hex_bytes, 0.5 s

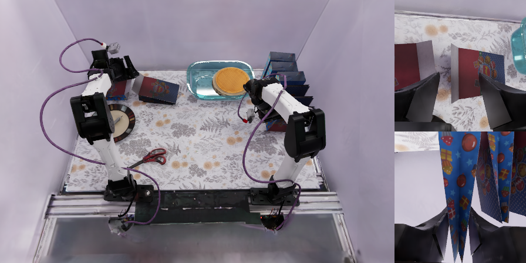R 389 773 528, 63 77 8, -5 -7 100, 27. L -306 781 757, 29 53 80, 93 -35 -11, 66. Camera 942, 1 87 49, 100 -1 0

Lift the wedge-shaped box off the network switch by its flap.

80D82C8528217DB7FAFFF800800800800800800491
